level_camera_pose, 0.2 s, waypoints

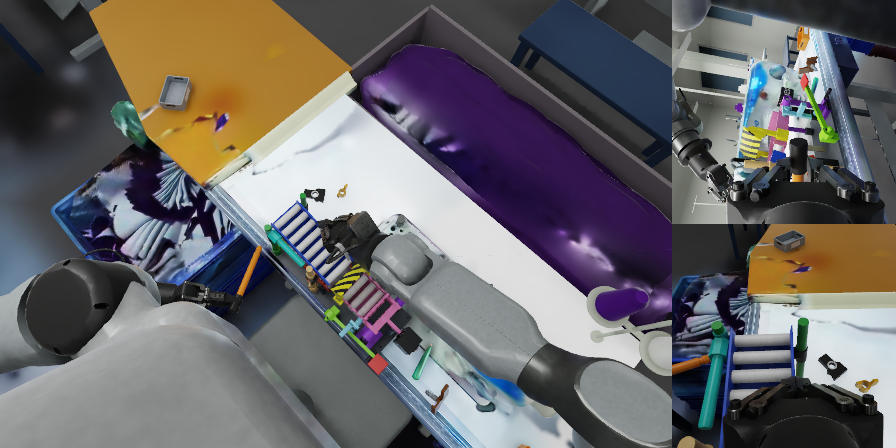R -38 926 341, -49 72 49, 70 0 71, 3. L -218 954 172, 97 22 -5, -23 96 -16, 20. Camera 1086, 0 94 34, 100 0 0
R491731335451572549570500571003 L445738293597522495477596484020

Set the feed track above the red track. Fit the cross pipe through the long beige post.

R491732335451572549570500571000 L448742285596510475487599492000
